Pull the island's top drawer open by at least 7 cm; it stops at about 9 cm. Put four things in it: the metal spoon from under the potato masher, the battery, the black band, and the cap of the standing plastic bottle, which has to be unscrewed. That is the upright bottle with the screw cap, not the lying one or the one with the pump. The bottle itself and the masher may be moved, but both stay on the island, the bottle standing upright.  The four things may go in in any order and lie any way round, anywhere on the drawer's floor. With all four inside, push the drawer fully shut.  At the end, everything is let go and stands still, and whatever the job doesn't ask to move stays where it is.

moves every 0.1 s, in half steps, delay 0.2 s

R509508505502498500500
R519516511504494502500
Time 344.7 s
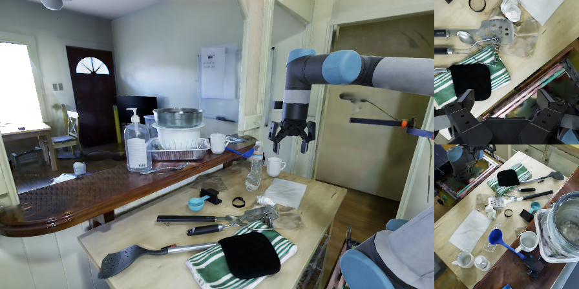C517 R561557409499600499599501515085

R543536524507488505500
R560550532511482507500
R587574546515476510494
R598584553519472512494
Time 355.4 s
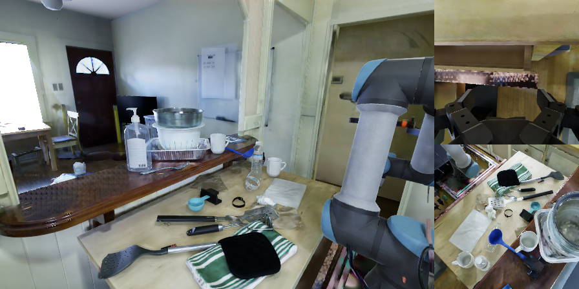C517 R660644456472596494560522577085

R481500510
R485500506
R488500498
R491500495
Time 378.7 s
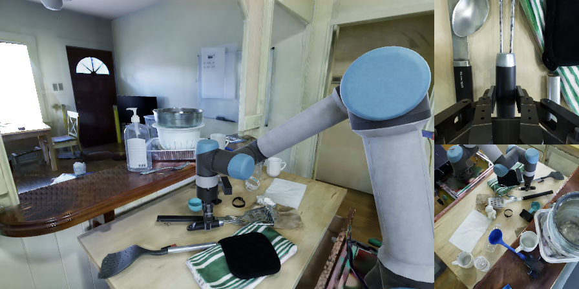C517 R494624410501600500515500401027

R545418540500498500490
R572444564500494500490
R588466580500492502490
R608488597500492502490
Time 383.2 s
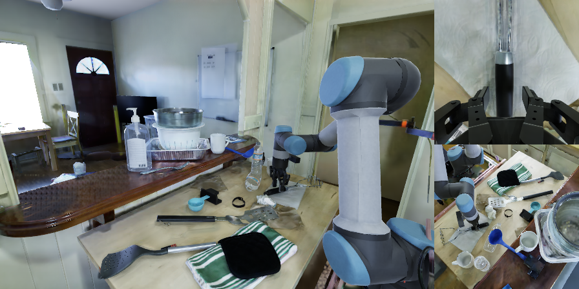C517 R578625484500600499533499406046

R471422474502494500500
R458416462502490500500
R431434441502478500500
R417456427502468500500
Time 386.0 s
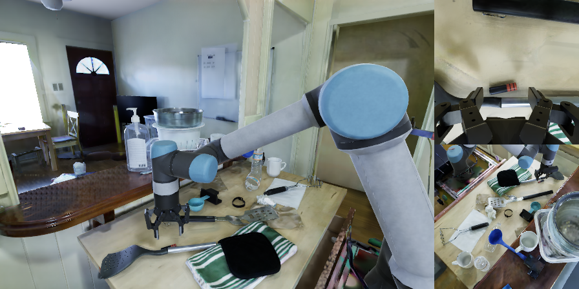C517 R464622391501600500597499526062

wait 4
R500510498498500500500
R502518498496500499500
R502532496492500499500
R504538499490500499500
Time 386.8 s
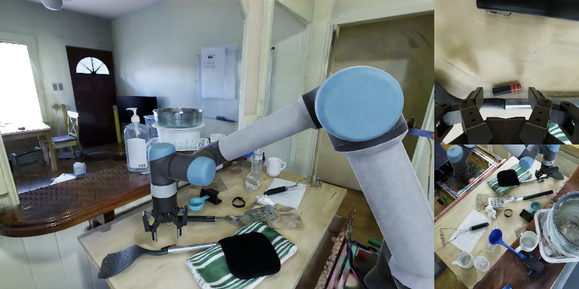C517 R463624390500600500597500526062

R504538499490500499500
R506530499492500497500
R504516499
R504508501
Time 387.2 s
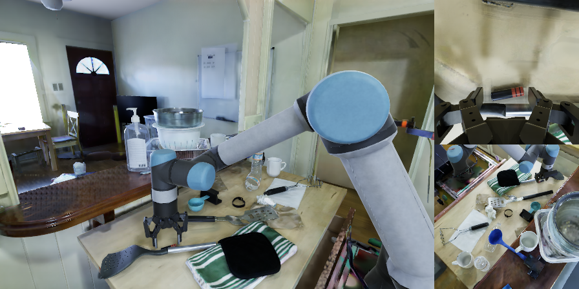C517 R463629390501600494597501526062

R502502502500500500492
R504502502500500500492
R504502501500500500488
R502502500500502500495
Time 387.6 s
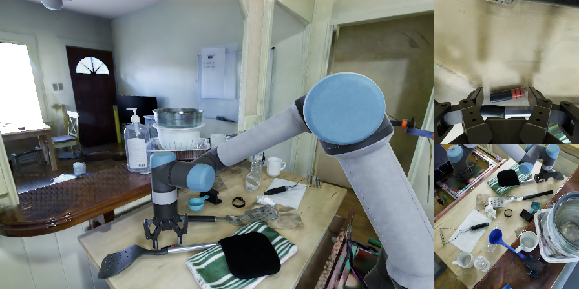C517 R463631390502600493596500526058

R500500500500500500490
R500500500500500500495
R502500500500500500460
R502500500500502500460
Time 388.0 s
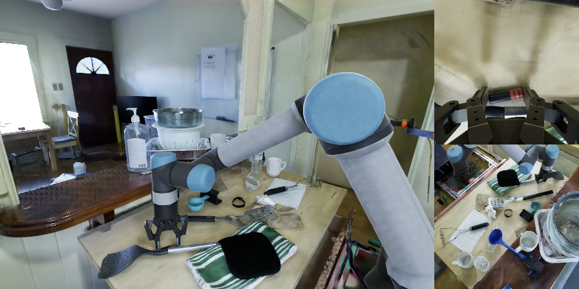C517 R463631390502600493597500526048

R502500500500500500460
R500500500500500500460
hold
hold
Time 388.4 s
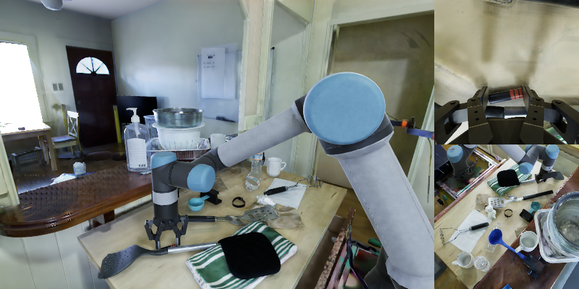C517 R463631390502600493597500526048

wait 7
R499492508
R496482516
R496454516
R496432512
R505406495
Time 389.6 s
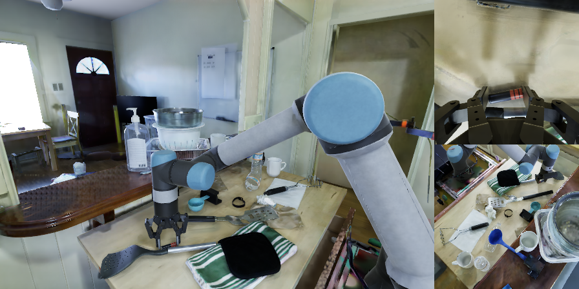C517 R463629391502600493597500526048

R512398483
R531404464502496502490
R546420454504490502490
R582450430505480505490
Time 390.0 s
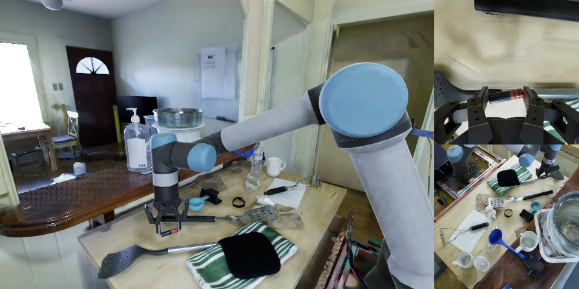C517 R464616391502600493597500526048

R606472417507472505490
R627492404509466507490
R627496404509466507490
R632502402509464507490
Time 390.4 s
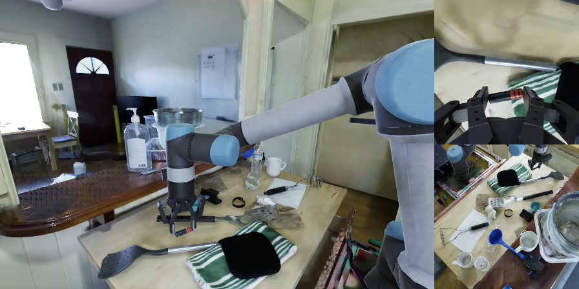C517 R478607379501600495594501535048

R631504404509464505490
R632504402509464505490
R632504402509464505490
R629514404509466507490
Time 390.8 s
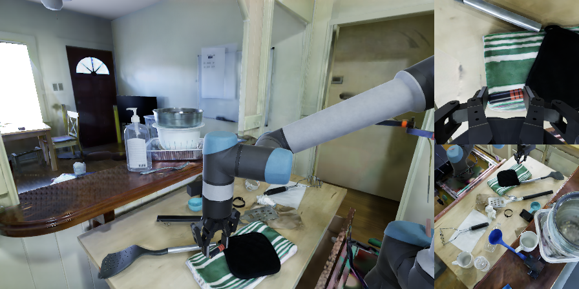C517 R505607360497600502582501558048

R629524406509468507490
R610552415509478507490
R592572425507486507490
R559596449505494505490
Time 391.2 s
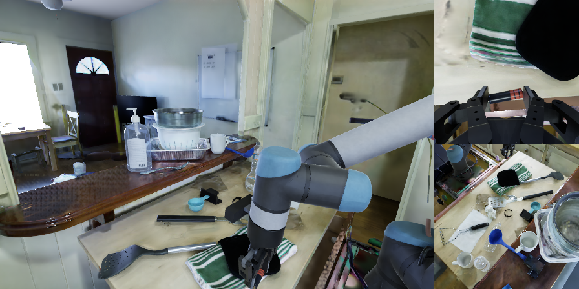C517 R529611342493600506568500573048

R541606465
R518608484
R509602493502500502490
R498592502
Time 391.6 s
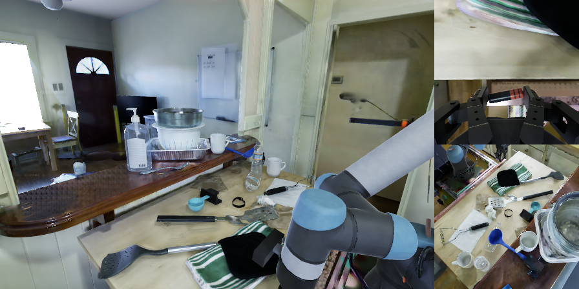C517 R539628333490599509565500576048

R496586503
R495568505
R495554505
R496538503
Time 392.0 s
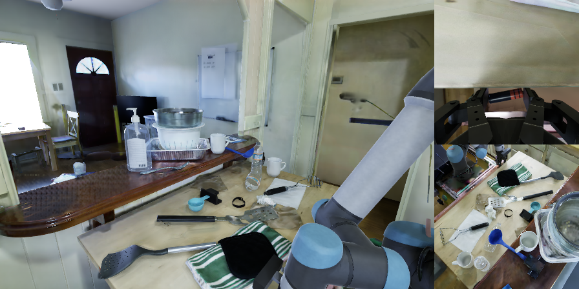C517 R539645333489599509565500576048

R498532502
R500518502500500500514
R500508502500500500514
R500500500500500500514
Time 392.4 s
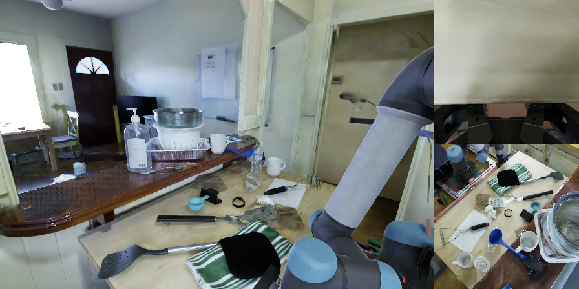C517 R539652334489599509565500576048

R500500500500498500510
hold
hold
hold
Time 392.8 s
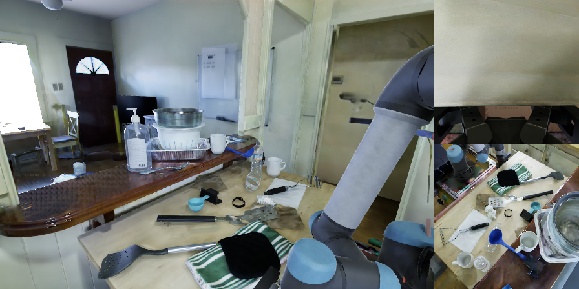C517 R539653334489599509565500576062

hold
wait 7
R502488498
R502478496
R504462497
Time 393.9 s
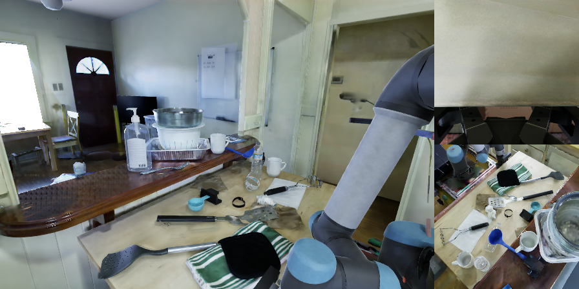C517 R539653334489599509565500576062

R502454496
R505430495
R505412493
R504394497500506500500
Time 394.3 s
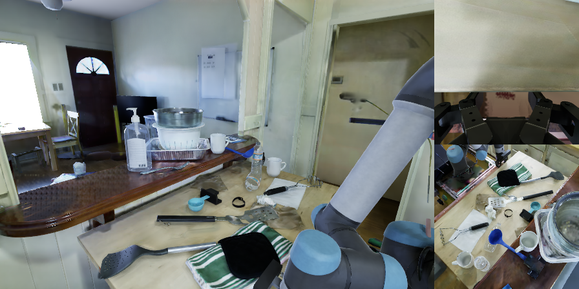C517 R540646333490599509565500576062

R503390504498510500500
R496392534496526499487
R488400559494538499487
R480408594492560497471
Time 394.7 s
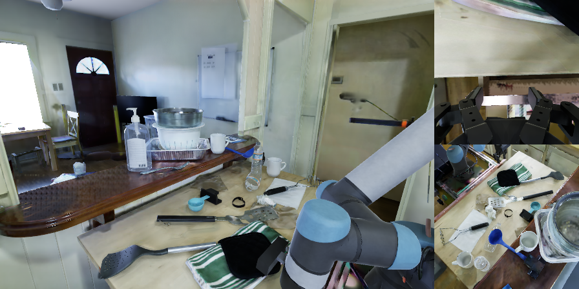C517 R541628333491599509568500573062

R475412612491572495483
R477428618495582493473
R478444610499582494487
R483464599503584492488
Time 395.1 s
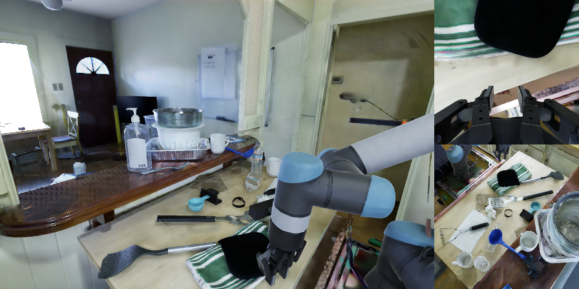C517 R538612350497600506590500543033

R485472597503584492500
R490484591505584491500
R490488590507582491500
R493494586507584491500
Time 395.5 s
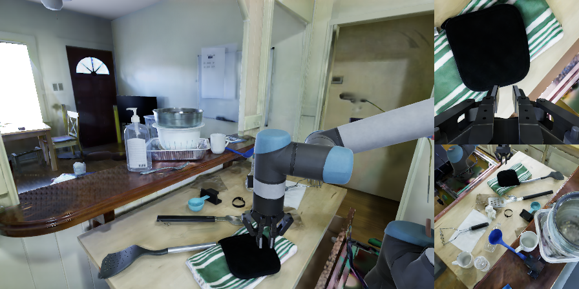C517 R535605368505600507600495491020

R493496584509584491500
R493500582509584491500
R493502582509582489500
R493502582507582491500
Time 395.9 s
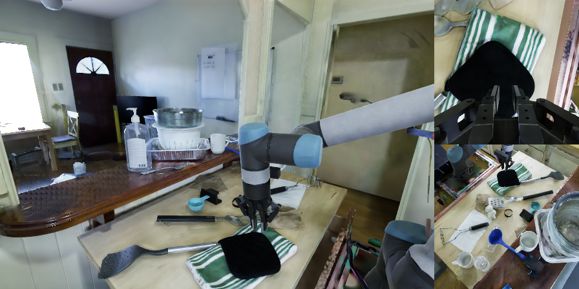C517 R534605383515599506581492442020

R493500582509584489500
R494500580509584489500
R494500580509584489500
R493506582509582491500
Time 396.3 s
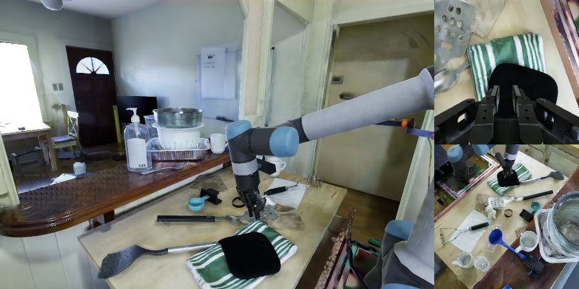C517 R533605396522598502546492412020

R493508582509584489500
R490528575506578487500
R489544571504574486500
R488562549502552488500
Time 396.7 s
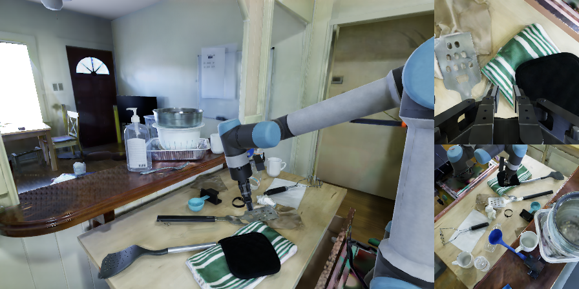C517 R532607412528596493488497401020

R490568533502536488500
R492554515499516492500
R494538511499510494500
R497514506
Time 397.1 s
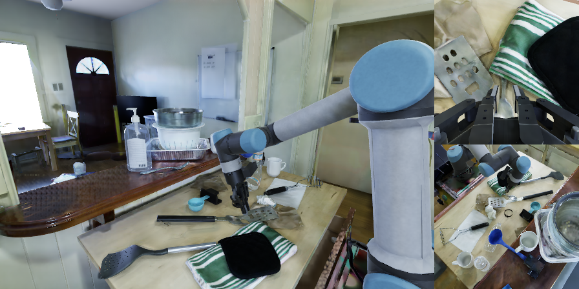C517 R530617420532593484457500409020

R498506504
hold
hold
hold
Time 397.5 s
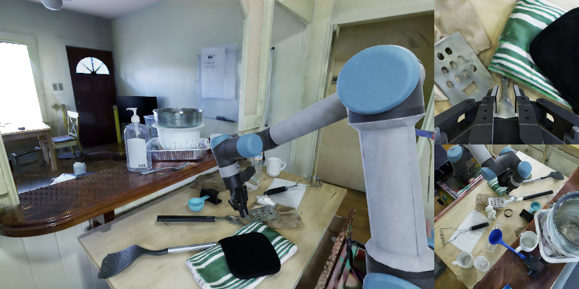C517 R529621421534593483455500411020

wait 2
R502510500
R502522500
R502536500
R502542500
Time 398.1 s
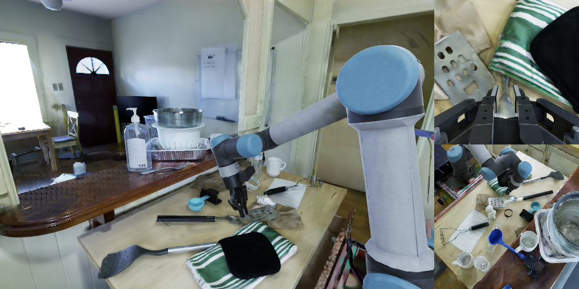C517 R529621421534593483455500411020

R504538499
R504530499
R504518499500502500495
R502510498500502500495
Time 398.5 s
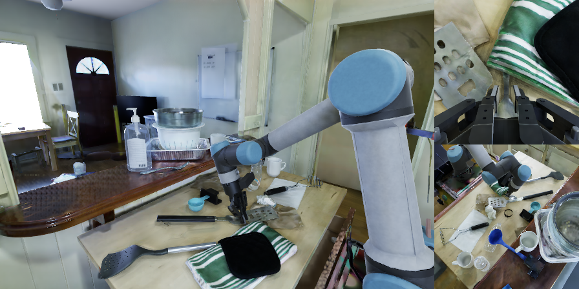C517 R529628422533593483455500411020

R502502496500500500491
R502502496498500500495
R502502496498500500490
R502502498498500500493
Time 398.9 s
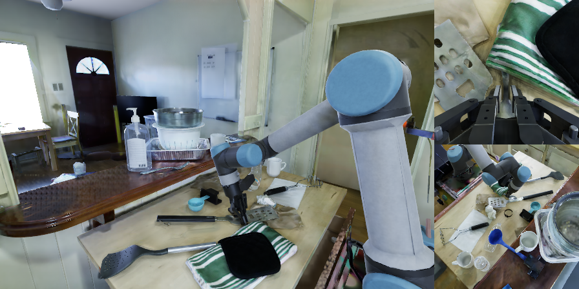C517 R529629422533593483454500411013

R502502498500500500488
R502502498500500500488
R500502498500500500488
hold
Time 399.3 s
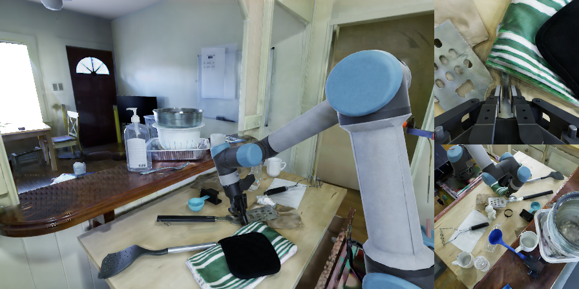C517 R529629422533593483454500411012

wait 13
R497500496500492500490
R491500493500484500490
R483500490500472500490
R479500489500466500490
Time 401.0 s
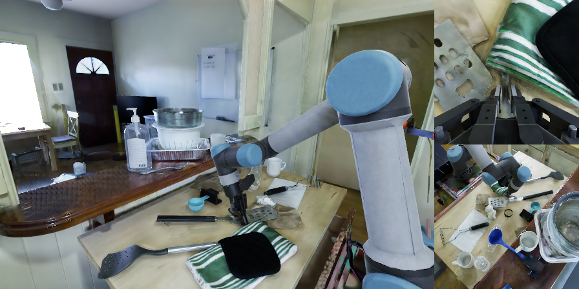C517 R529629421533593484456500410012

R473500488500464500490
R471498488500464500490
R469498488500464500490
R467500488500462500490
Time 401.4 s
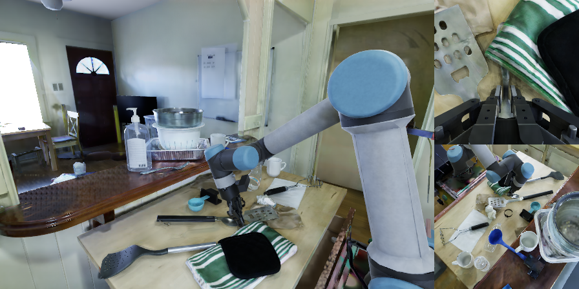C517 R525629419536593491475500403011

R467500488500464500490
R467500488500464500490
R469500488500464500490
R469502488500464500490
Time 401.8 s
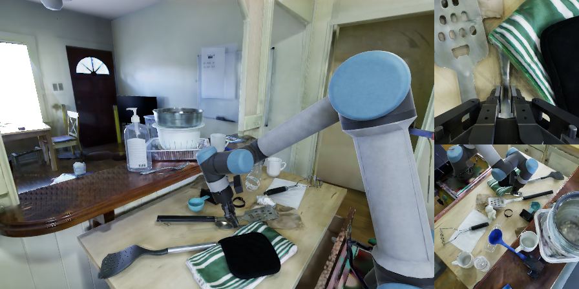C517 R520629417537593498495500400011

R475502489500470500490
R481502491500478500490
R491502495500488500515
R494502497500496500515
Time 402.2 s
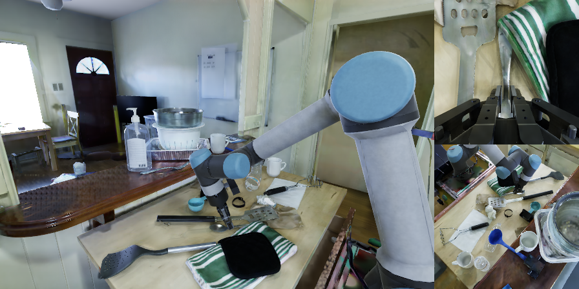C517 R515629415537593507518500402011

R498502498500498500515
R498502498500500500507
hold
hold
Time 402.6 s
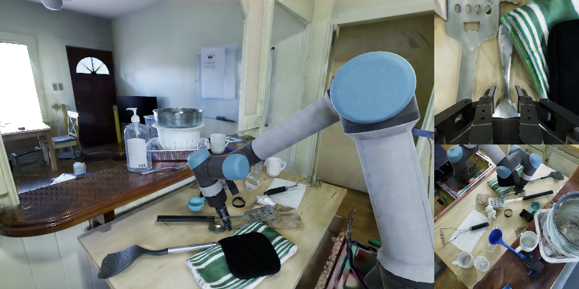C517 R514629415537593508521500402026

hold
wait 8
R500488500
R500476500
R490464497501500490507
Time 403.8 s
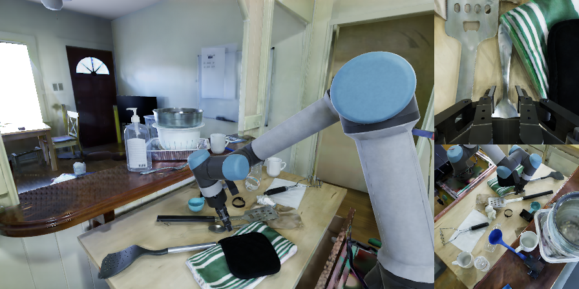C517 R514630415537593508521500402026

R480462495504500482507
R459468493509498465519
R445478489512498451513
R439486488513500447521
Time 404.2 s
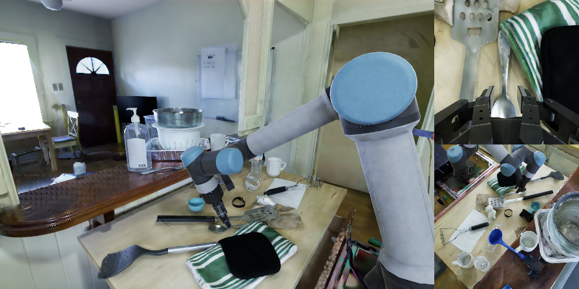C517 R512624414544589509521499402033

R447490489512500455510
R465494493508500471512
R476496497505500480500
R492498501501500490500
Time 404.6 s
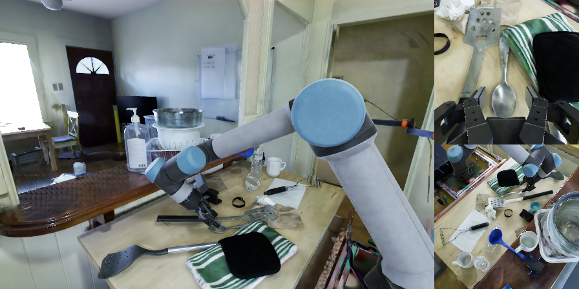C517 R502622412568572515522500402055

R496498501
hold
hold
hold
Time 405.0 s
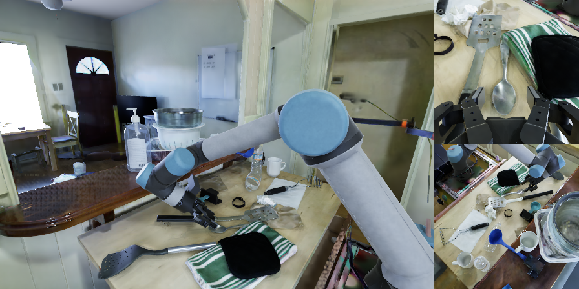C517 R500621411573567516522499402058

hold
R504510502
R506520503502502500500
R511532506
R513536506500504500500
R515536508
R511530506
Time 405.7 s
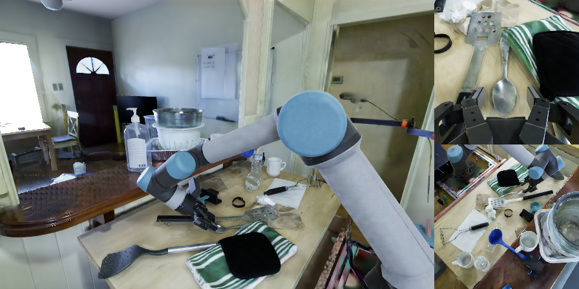C517 R501625412573567516521500402058

R508518503500502500494
R504508501500502500494
R504502502500502500489
R504502502500500500495
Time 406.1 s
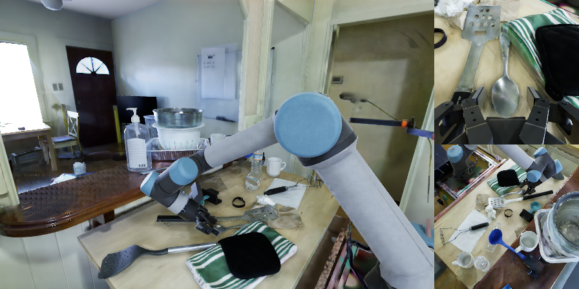C517 R503629412573567515520500402058

R504502502500500500490
R502500500500500500495
R500498500500500500490
R500498500500500500495
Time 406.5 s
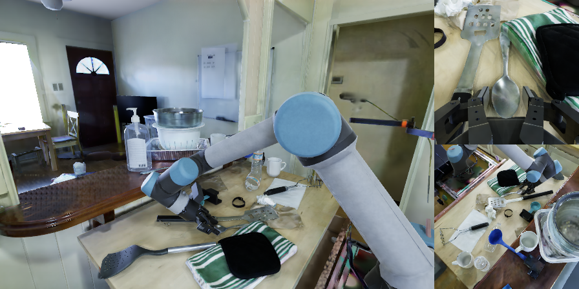C517 R503630413573567514520500402044

R500498500500500500490
R500500500500500500493
R500500500500500500462
R498500500500500500462
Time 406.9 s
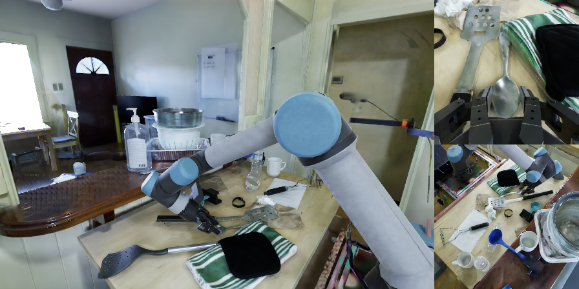C517 R503630413573567514519500402038

R500500500500500500462
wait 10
R486498498
R474498495
R457498492
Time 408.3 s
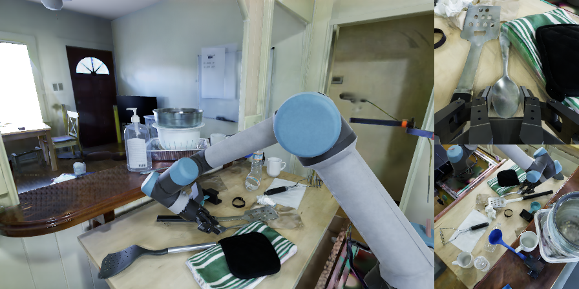C517 R503630413573567514519500402038

R451500490
R453492490
R461484491500500502490
R481454493499500508490
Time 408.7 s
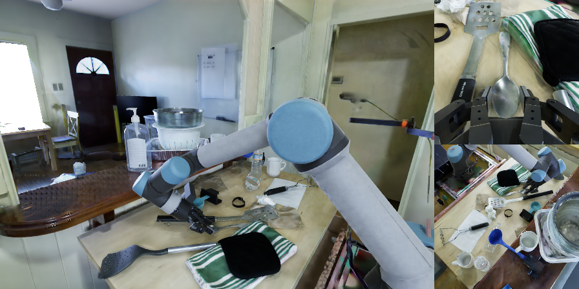C517 R496629411573567514519500402038

R494432497498500514490
R509412489494490517490
R514408482491482519490
R530406457487458523490
